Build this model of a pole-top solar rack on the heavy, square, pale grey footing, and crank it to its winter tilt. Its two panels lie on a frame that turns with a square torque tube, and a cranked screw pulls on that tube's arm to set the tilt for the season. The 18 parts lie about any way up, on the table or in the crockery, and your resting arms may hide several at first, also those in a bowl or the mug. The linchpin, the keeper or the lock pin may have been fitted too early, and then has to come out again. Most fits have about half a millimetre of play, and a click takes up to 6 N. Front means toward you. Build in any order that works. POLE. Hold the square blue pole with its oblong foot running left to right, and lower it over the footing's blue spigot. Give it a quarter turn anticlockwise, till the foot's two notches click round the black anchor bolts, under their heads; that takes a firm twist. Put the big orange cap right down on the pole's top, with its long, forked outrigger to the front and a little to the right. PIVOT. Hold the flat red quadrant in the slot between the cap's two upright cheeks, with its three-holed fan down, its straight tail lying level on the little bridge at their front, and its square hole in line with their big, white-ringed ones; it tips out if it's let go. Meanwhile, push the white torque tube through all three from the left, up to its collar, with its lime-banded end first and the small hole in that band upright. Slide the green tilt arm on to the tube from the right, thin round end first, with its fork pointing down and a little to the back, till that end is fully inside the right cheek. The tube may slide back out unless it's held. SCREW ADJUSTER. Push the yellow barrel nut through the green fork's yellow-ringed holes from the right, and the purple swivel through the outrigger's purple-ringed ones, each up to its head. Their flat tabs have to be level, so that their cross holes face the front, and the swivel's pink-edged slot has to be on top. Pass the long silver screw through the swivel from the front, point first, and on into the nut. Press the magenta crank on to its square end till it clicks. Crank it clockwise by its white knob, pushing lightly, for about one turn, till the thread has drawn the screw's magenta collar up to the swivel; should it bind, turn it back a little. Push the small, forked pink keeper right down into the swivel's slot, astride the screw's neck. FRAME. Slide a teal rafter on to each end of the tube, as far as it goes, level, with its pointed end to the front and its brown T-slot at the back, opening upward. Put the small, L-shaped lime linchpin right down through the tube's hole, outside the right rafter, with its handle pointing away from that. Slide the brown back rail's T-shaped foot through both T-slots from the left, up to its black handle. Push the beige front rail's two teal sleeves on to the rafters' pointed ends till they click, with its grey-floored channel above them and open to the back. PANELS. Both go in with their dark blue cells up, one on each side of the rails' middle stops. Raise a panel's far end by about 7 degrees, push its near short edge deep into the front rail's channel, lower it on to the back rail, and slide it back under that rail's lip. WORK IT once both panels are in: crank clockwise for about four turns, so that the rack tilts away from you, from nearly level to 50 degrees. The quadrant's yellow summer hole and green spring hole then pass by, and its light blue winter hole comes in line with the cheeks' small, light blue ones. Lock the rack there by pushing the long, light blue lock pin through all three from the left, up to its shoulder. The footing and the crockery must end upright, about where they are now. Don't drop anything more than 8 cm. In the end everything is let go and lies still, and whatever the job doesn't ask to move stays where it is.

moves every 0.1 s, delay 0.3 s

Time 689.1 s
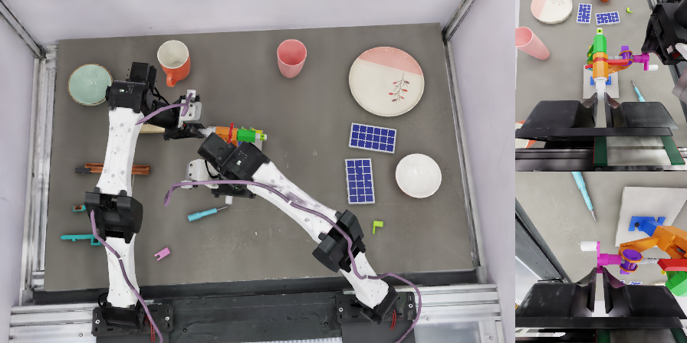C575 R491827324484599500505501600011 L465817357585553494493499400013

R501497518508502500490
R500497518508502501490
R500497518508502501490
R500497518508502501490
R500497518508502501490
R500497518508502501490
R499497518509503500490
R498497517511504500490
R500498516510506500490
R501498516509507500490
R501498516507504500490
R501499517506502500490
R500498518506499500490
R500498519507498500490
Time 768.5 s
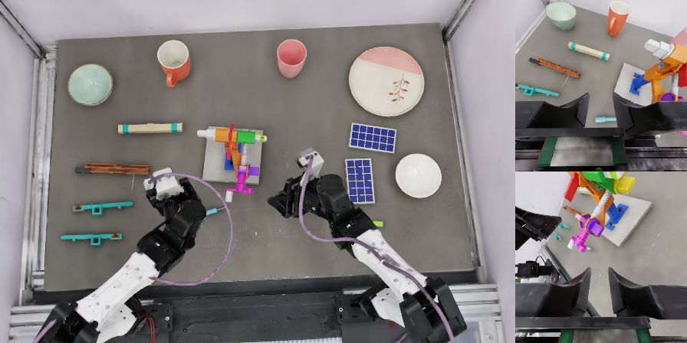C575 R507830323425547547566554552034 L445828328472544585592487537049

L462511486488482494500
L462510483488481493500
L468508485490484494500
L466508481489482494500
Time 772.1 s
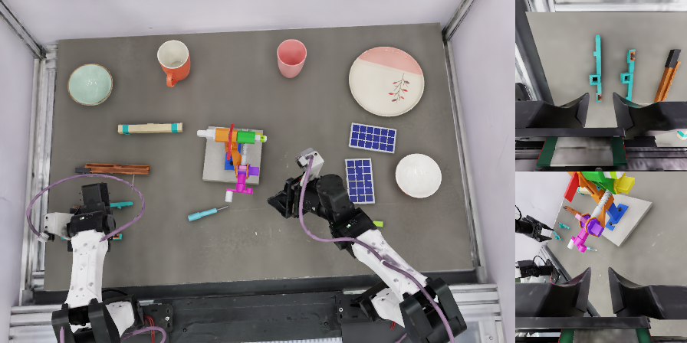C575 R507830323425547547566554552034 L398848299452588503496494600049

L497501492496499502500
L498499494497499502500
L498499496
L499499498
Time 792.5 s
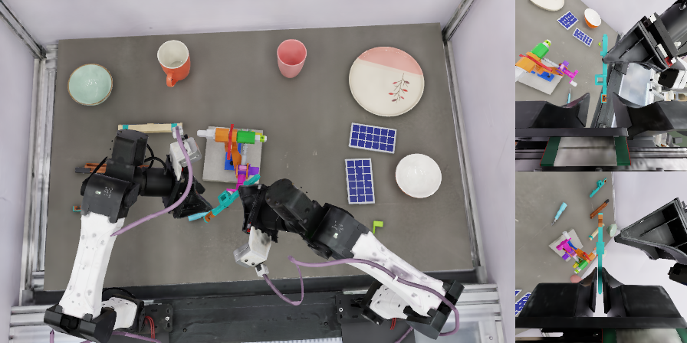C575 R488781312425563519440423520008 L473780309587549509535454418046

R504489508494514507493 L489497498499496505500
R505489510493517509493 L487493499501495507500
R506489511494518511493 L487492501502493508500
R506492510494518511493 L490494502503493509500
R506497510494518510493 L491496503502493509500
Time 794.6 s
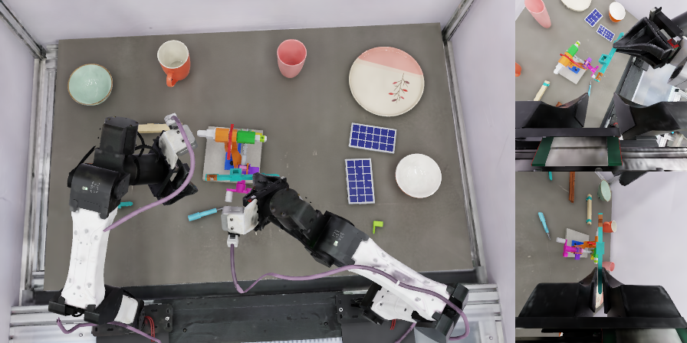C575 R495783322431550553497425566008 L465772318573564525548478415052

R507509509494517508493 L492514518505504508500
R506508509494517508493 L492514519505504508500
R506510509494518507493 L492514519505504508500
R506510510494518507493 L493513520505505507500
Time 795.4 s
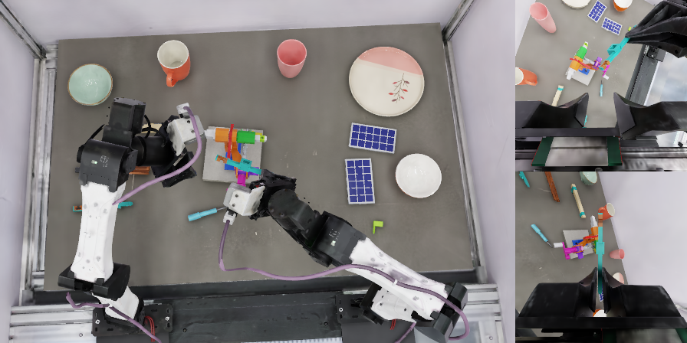C575 R499785325441547566529436571008 L464777328570568521539489409052

R508513512493518506493 L494515517504506506500
R508512511494519506493 L493517516504506505500
R508512511494519506493 L494516516504506505500
R510512511493519505493 L495515516504507504500
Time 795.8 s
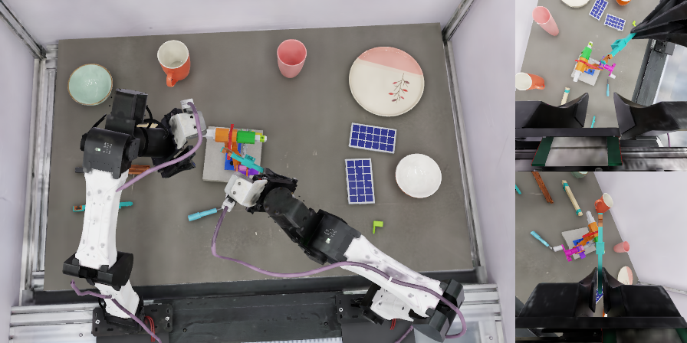C575 R500788327448548571543443570008 L463781334569570520533494406052

R510511511493519505493 L496515516504507503500
R512510511493519505493 L497516515504507503500
R512507512494520506493 L497516513503508502500
R513505512494520506493 L499515513503508501500
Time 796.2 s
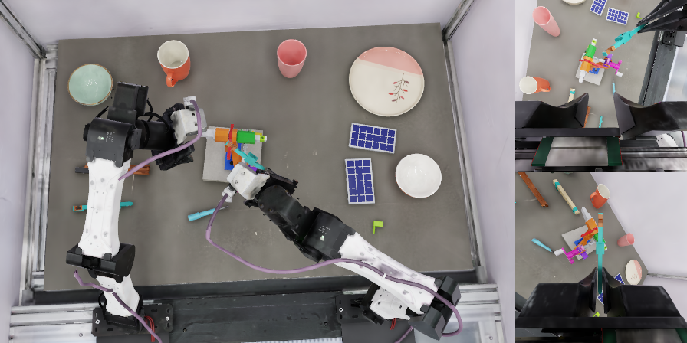C575 R501792328455550574558453567008 L461785339568571518527499404052

R513505512494520506493 L500516515503508501500
R513506511494520505493 L500517514502508500500
R513507510494520505493 L500515512503508499500
R513507510494519504493 L500515511503508499500
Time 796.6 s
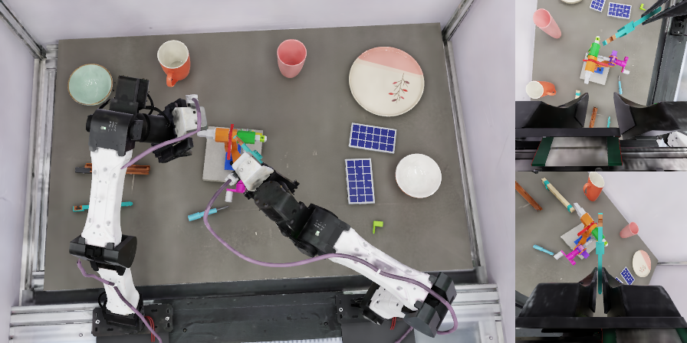C575 R503794330463552577571462560008 L460790344568571516520502402052

R513507510493519505493 L500515511502508498500
R514507511493520504493 L502518512502509498500
R514508510493520504493 L502520513501509497500
R514509509494520504493 L502520510501508497500
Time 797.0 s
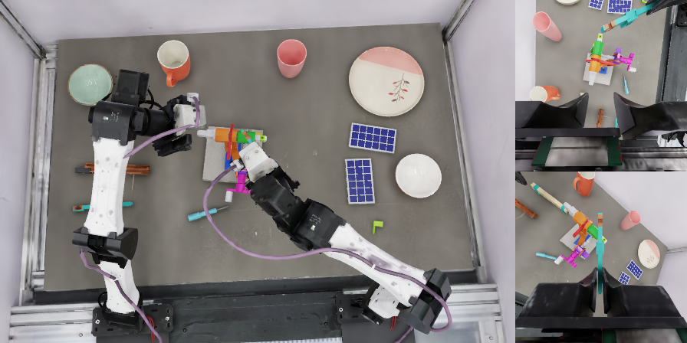C575 R504796332470555578580471552008 L460793347569571514514505401052

R515510509494519504493 L502517508501508496500
R515509509494519504493 L503516507501508496500
R515507510494519504493 L504520508500507495500
R514507510493519503493 L504523508498507495500
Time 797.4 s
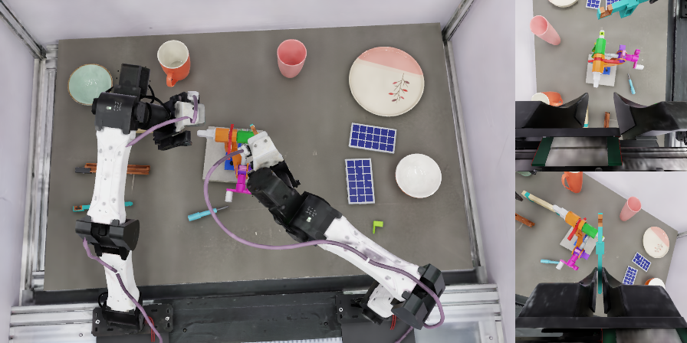C575 R505799333477559578589480541008 L460799352572569509506507400052

R515508509493519503493 L504521506498506494500
R515510508493520503493 L504521505497506493500
R516511507493519503493 L505520503497505493500
R515510507493519502493 L505521502496504492500
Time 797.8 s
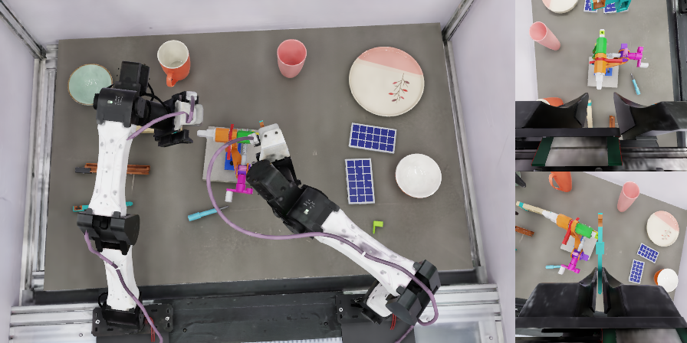C575 R507801335484563576595490528008 L460803355575566506500508400052

R514509510494518503493 L505522500495504492500
R511508511494517504493 L505521501494503492500
R513513517496515504493 L505520500494502493500
R513517521497513504493 L505520499494502494500
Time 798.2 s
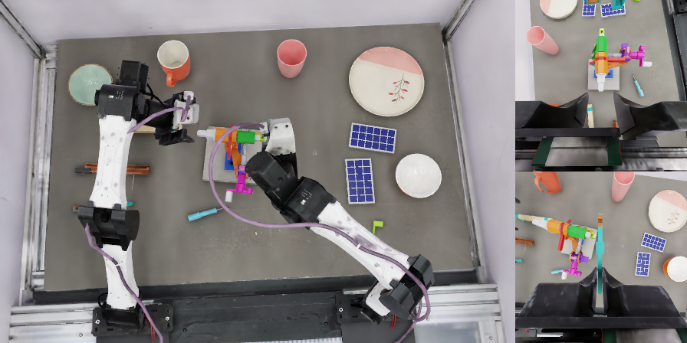C575 R508803337492567573599500511008 L461808356580560501496507400052

R510515517498509502493 L505515497495501496500
R506520514498506499493 L504512498496501496500
R502526509498503496493 L503512497495501497500
R503531509497503494493 L503511497495501497500
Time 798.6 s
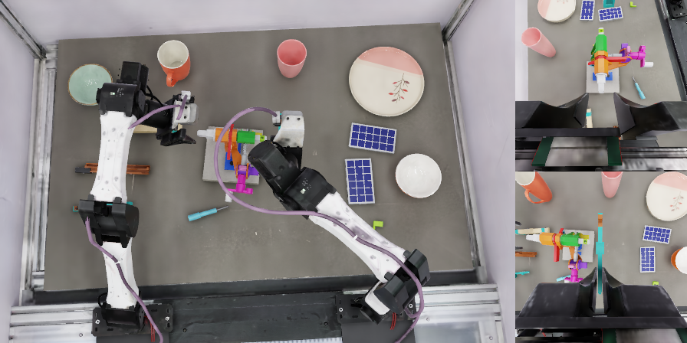C575 R511805342496569572600506499008 L461812357583556498495505400052

R503530507497502494493 L502512497495500497500
R503522506498502495493 L502511497495500498500
R502515504499501495493 L502509496495500498500
R499511503499501495493 L503507495496500499500
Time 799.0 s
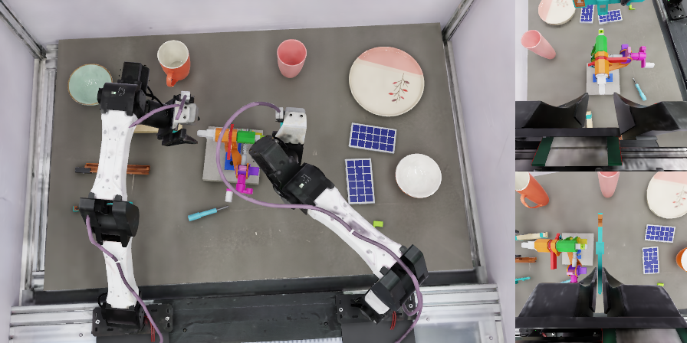C575 R510810344498570571600506496008 L462813357584554497494504400052

R498512502498501495493 L503508495495500499500
R497512502498501494493 L504509495495500499500
R495508501498501494493 L504509494495500499500
R495504501499500495493 L505509494495501499500
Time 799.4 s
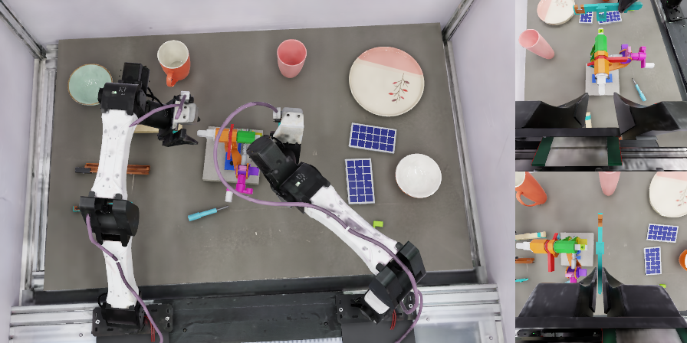C575 R510812345498570571600506496008 L462814357584554497494504400052

R498500500500501495493 L504508494495501499500
R503501500500501495493 L504506494496500499500
R505501500500501495493 L504506495496500499500
R505501501500501495493 L504506495496500499500
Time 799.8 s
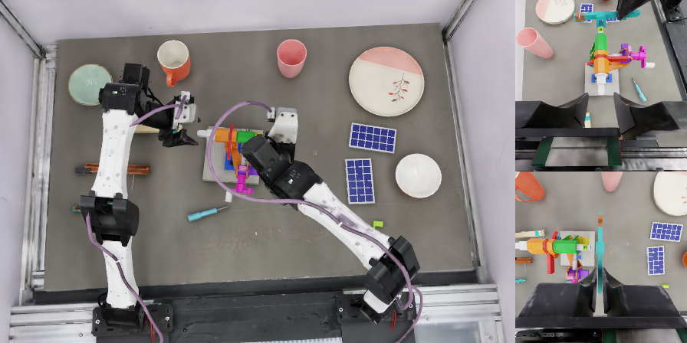C575 R507815345499571570600505497008 L462815357585553496494503400052

R505501501500501495493 L504503495497500500500
R505501501500501495493 L503501496
R504501500500501495493 L502500497
R504501500500501496493 L501498498
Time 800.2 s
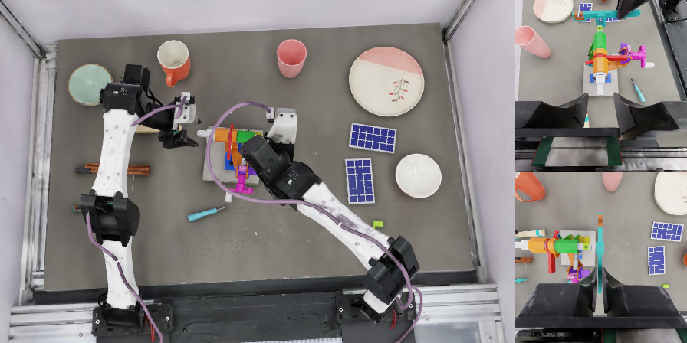C575 R507815345499571570600505496008 L462816357585553495494501400052

R503500500 L500498499
R502500500 L500498499
L500497499
L500498499
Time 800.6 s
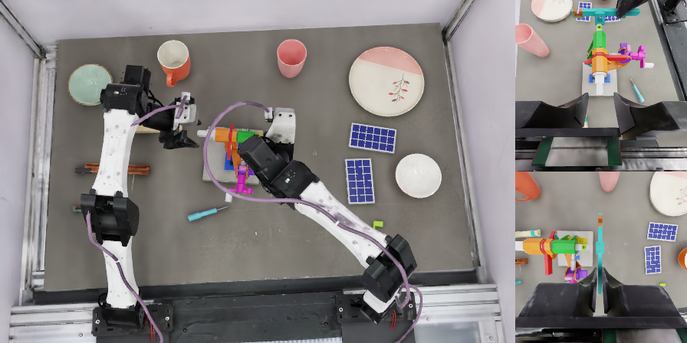C575 R508815345503571570600501495008 L462817356585553495494499400052

L500498500
L500498500
L500497500
L500497500
L501498500
L502496501
L503494502
L504495502
L506495504
L507499502
L508502501
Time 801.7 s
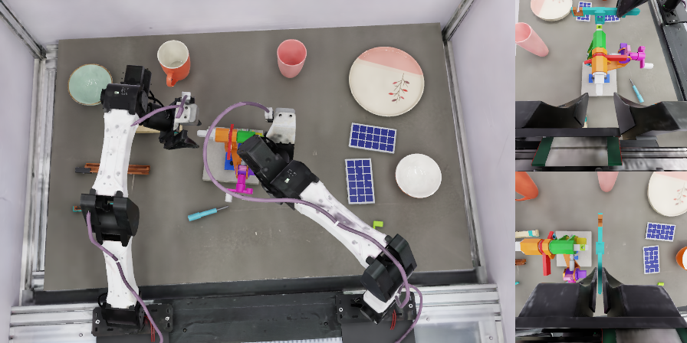C575 R508815345504571570600500495008 L463817356585553495495499400052

L506502501
L503503500
hold
hold
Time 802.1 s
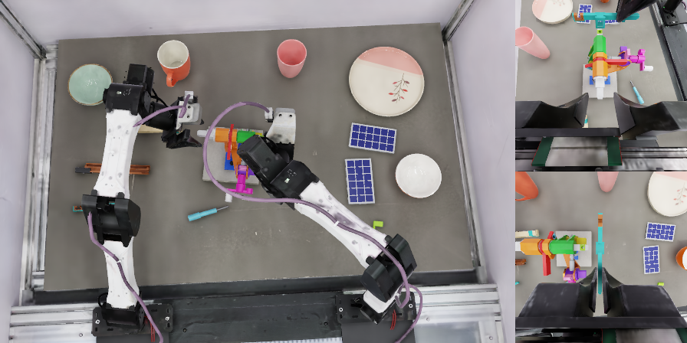C575 R508815345504571570600500495008 L464816356585553495494499400052

hold
L500498500
L500498499
L500498499
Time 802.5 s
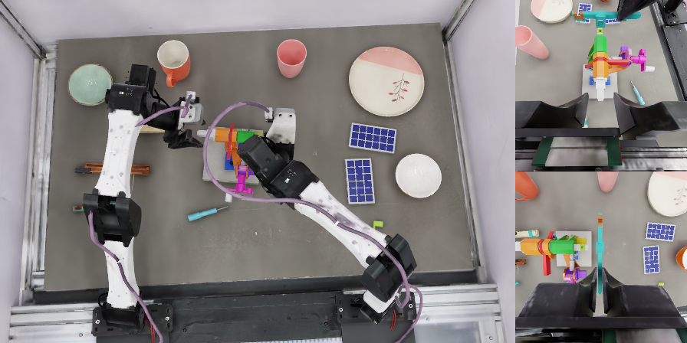C575 R508815345504571570600500495008 L465817356585553494494499400052

L500498499
hold
hold
hold
